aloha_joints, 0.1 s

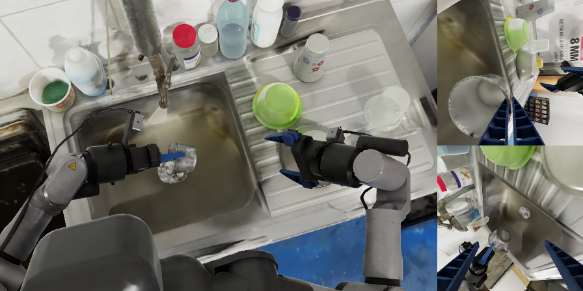R joints 18 -50 -31 -97 -100 77 -53, 288 -381 314, 48 57 -67, -68 -24 -69, 100. L joints -38 17 -39 -78 -94 -49 -102, 356 -155 278, 5 -88 -47, -19 -47 87, 5. Camera 32 -171 1433, 27 -7 -96, -25 -97 0
[-0.669, 0.293, -0.684, -1.357, -1.649, -0.860, -1.786, 0.05, 0.317, -0.868, -0.546, -1.693, -1.750, 1.336, -0.917, 0.99]

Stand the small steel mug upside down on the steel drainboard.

[-0.569, 0.215, -0.640, -1.426, -1.600, -0.759, -1.884, 0.00, 0.233, -0.764, -0.477, -1.632, -1.880, 1.368, -0.904, 1.00]
